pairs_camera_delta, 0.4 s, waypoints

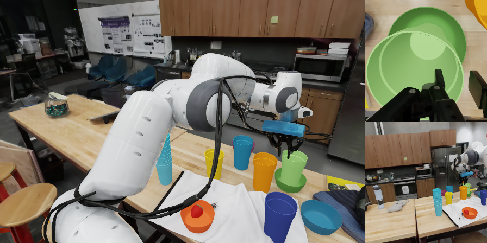R 419 137 867, 13 92 37, -77 -14 63, 32. Camera 660, -5 -90 -43

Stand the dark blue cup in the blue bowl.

position x=-21 y=-45 z=-51 rotation rx=+0.1 ry=+1.3 rz=+0.7
